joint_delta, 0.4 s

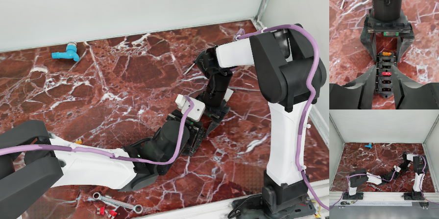R joints 9 118 71 -56 -17 51, 266 -185 10, -26 25 -93, 69 72 0, 53. L joints -71 111 54 36 -27 -9, 229 -142 93, 70 -64 -32, -68 -73 -1, 25. Camera -118 -3 724, 55 -11 -83, -19 -98 0

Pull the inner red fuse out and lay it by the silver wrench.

R500521491545559503459 L499504499508506496501
